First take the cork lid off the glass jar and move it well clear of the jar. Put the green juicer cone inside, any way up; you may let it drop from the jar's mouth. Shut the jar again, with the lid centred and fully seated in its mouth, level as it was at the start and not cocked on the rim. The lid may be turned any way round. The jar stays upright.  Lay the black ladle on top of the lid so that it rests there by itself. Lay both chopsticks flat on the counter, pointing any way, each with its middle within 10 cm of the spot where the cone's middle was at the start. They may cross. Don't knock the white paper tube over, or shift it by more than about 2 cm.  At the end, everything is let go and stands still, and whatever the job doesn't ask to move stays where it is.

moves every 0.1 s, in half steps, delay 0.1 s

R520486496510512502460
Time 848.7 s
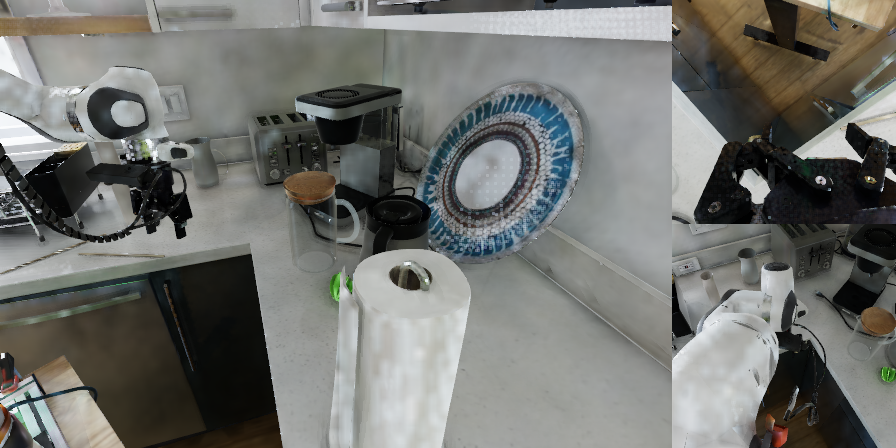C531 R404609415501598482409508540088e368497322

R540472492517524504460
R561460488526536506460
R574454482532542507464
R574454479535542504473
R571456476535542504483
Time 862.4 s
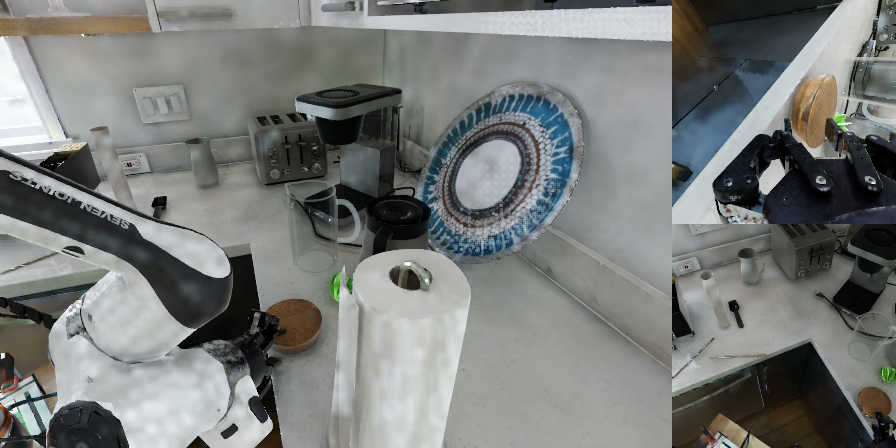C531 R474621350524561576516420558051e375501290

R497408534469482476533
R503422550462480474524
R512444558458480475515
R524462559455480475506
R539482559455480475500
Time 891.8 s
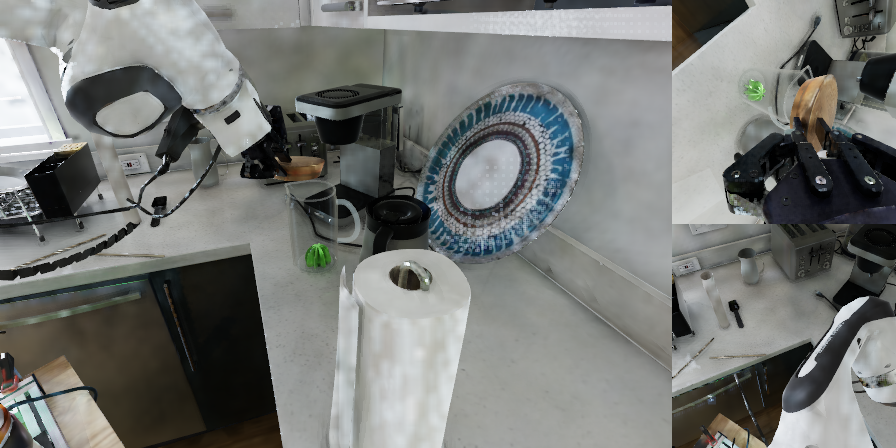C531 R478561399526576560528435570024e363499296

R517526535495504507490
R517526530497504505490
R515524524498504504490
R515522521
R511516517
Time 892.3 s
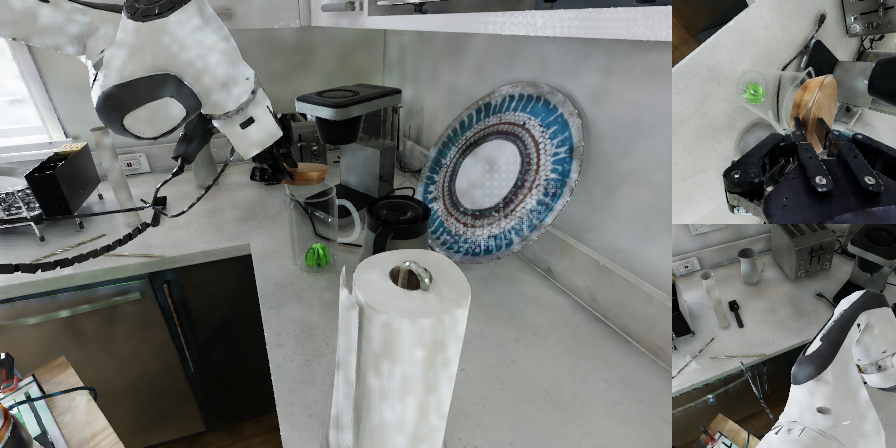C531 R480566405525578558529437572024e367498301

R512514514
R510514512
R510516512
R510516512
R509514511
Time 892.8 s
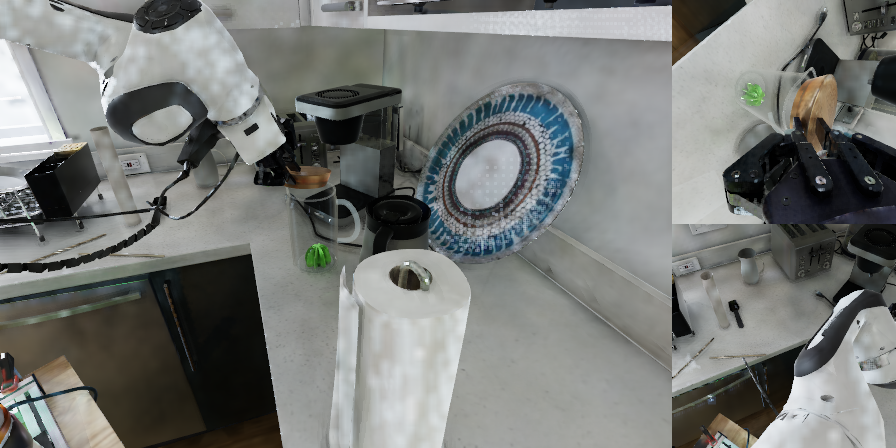C531 R480569406525578558530437571024e369498303

R509510508
R508506504
R508502504
R507502502
R507502502
R507502502
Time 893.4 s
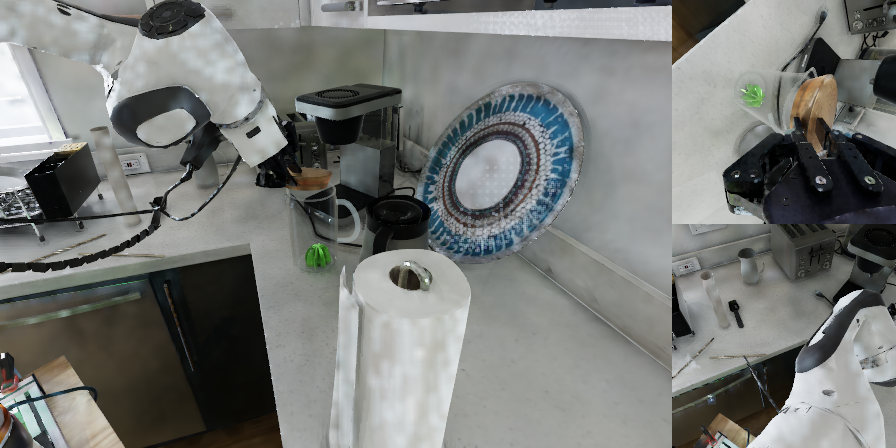C531 R481570407526578558531437571024e369498305

R504502502
hold
hold
hold
R496500498
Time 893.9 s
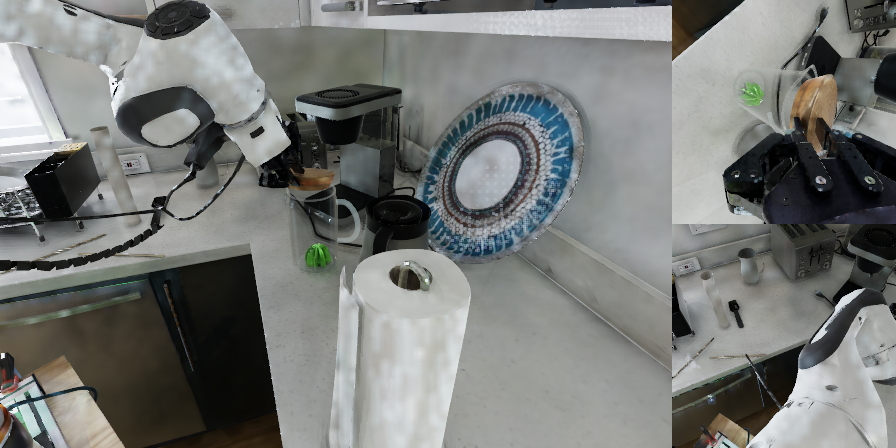C531 R482570408526578557531437571024e370498306

R496500498
R496500498
R496500498
R496500498
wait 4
R501502507503500500490
R504504515504500499490
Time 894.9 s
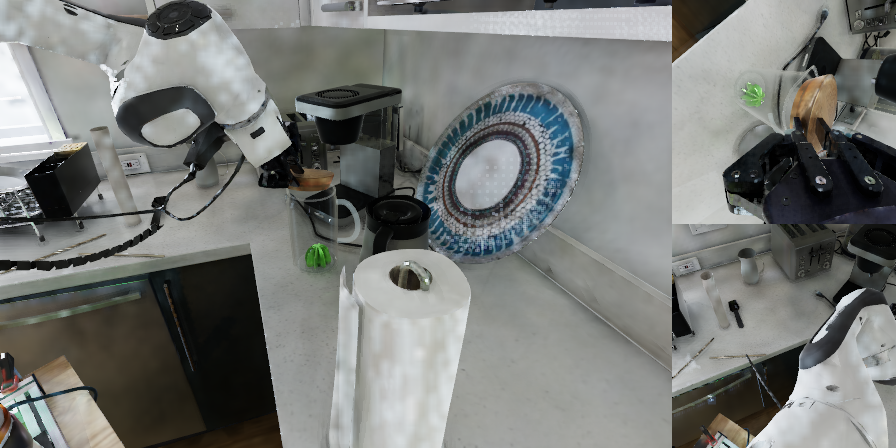C531 R482570408525578557531437572024e371498306

R507510518507500496490
R511516519510502494490
R513526510519504489490
R511536501524504485490
R506536492518504487490
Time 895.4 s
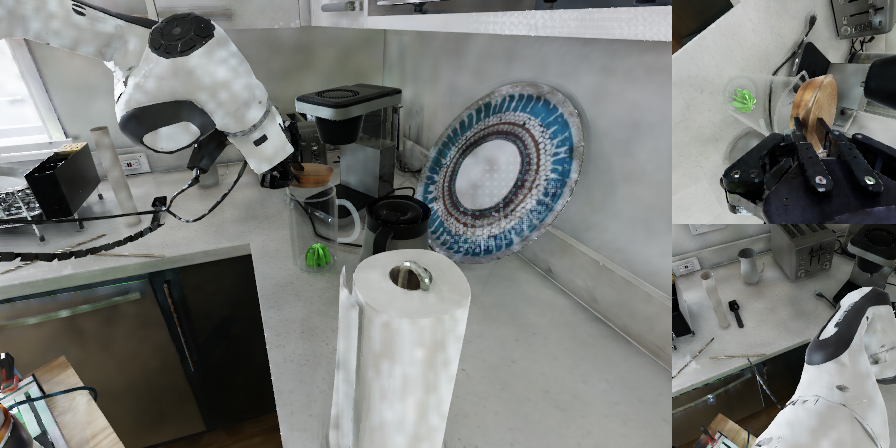C531 R482571411525572565529431566024e372498305

R501536483514504488490
R499528483511504488490
R494530481512504490490
R494528481508504491490
R492528481506504492490
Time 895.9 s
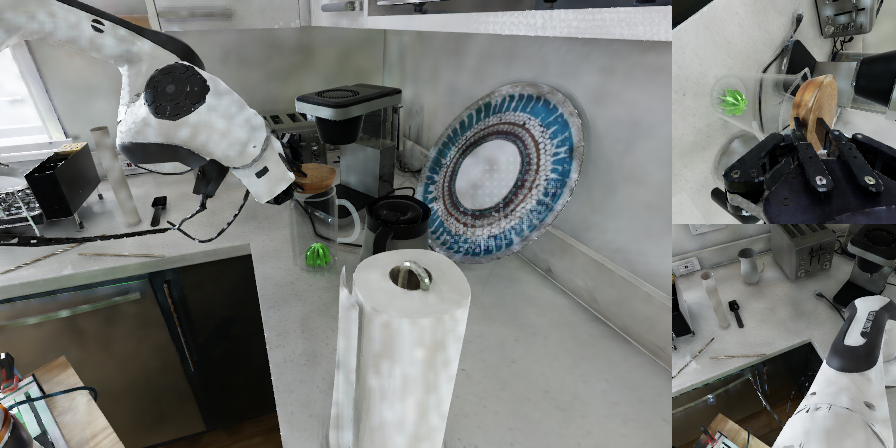C531 R483574411528562573526422557024e376498303

R492530481506504492490
R492532481506504492490
R492530481502504493490
R492526481498504494490
R493524482495506497490
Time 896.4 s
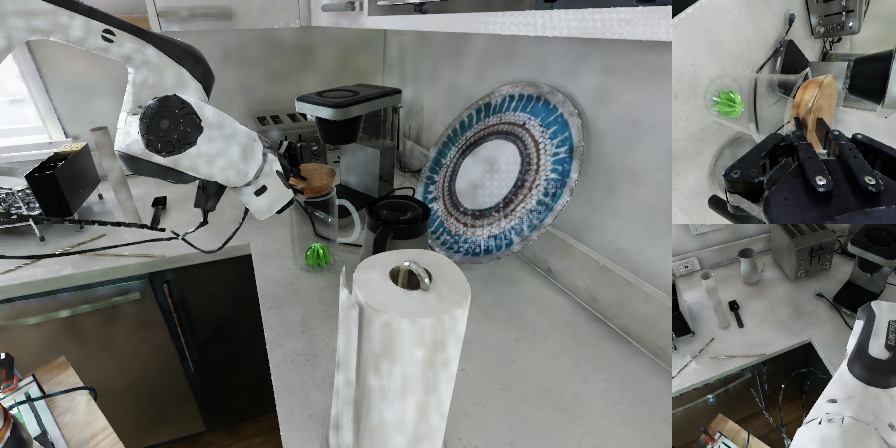C531 R483576411530556577523417551024e378499300

R493524482493506498490
R493524482493504498490
R493524482493504498490
R493524482493504498490
R494524484494504500490
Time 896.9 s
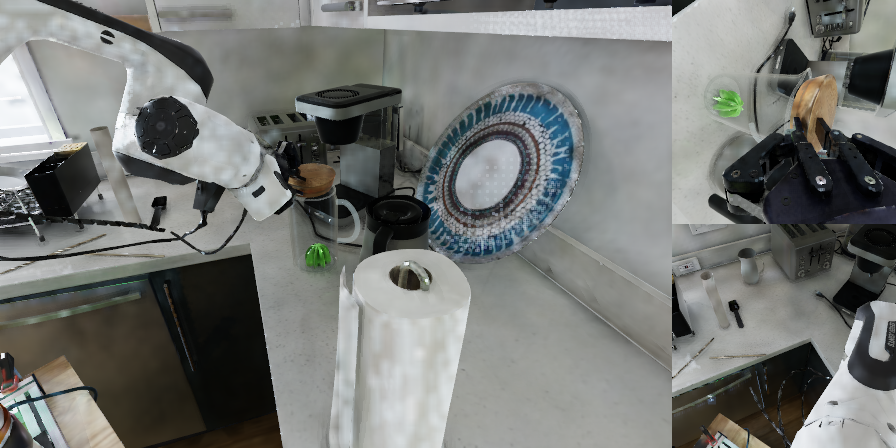C531 R482576411531556577523417551024e379499299

R496522485494502500490
R499510493
hold
hold
hold
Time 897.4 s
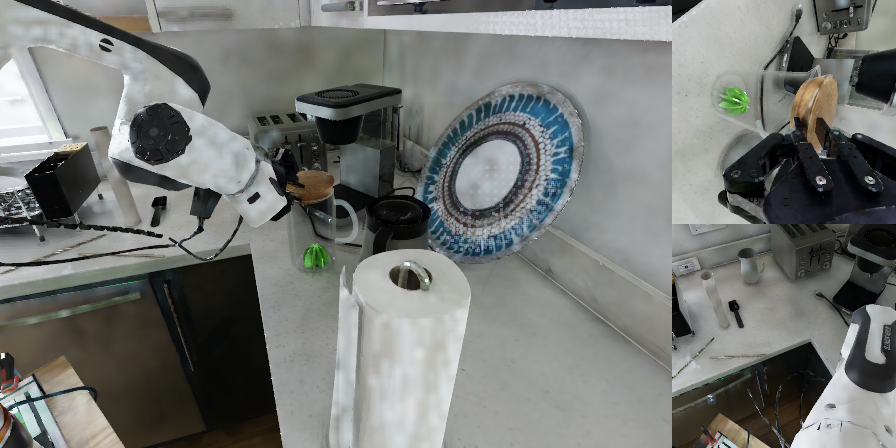C531 R482579409533558575523418553024e379499298

R500498497500500500516
R500496494500500500516
R486472478500502503516
R473446462501502504509
R448442482505506512500
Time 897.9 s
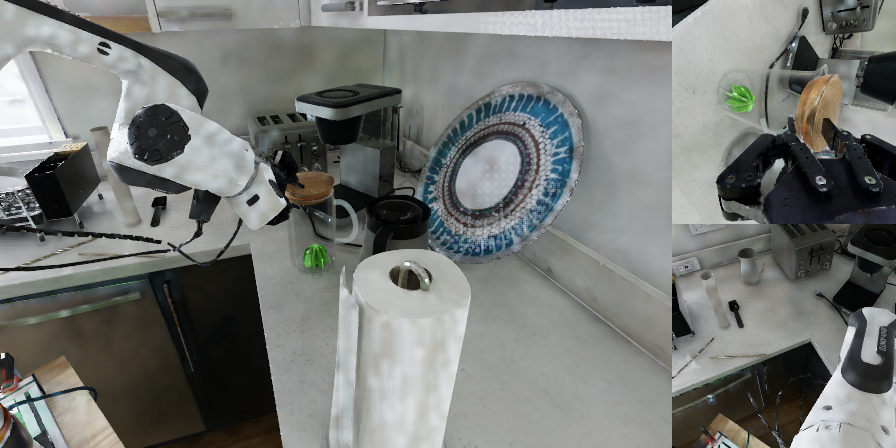C531 R481580406533560573523420555039e377499297

R420452505510506521500
R403472528511506528500
R423484526508504525500
R428494530505506525500
R426498534505506527500
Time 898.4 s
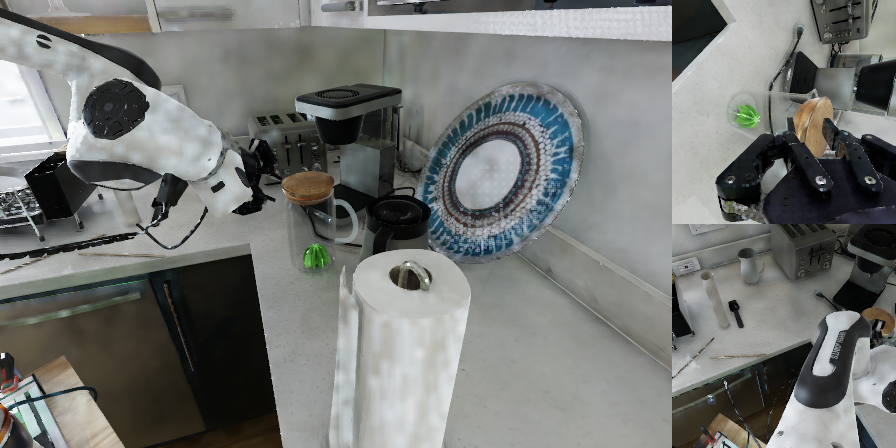C531 R469575408530562573532422553040e368500293

R417500542506508532500
R436496533506506526500
R435498534506506526500
R432500537505508527500
R420504545506510532500
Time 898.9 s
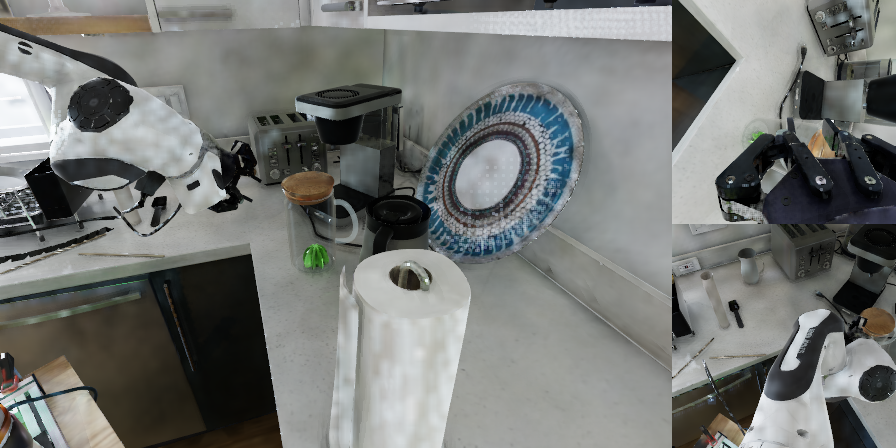C531 R457578414525565572543426551040e364500293

R436500536506508526500
R435502537505508527500
R431504540506510529500
R421506549507510533500
R436502542508508528500
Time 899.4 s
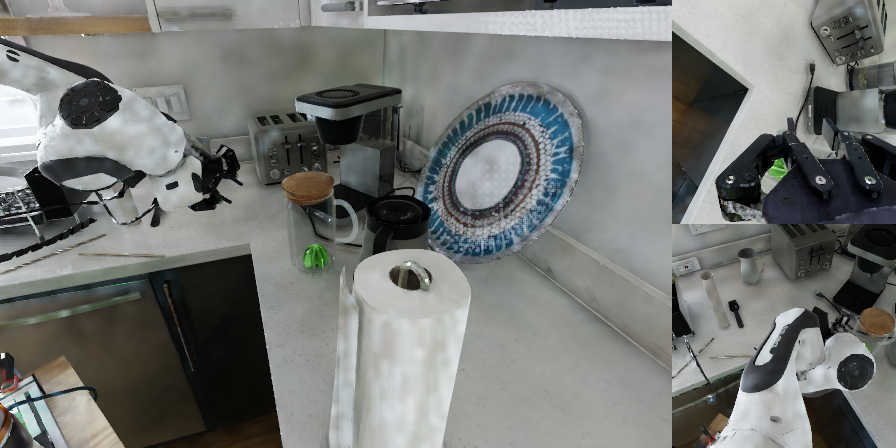C531 R444582420519568571555432549040e362500295

R434504546506508529500
R429508550506510532500
R420514557506510535500
R435510550505508527500
R436514552505508527500
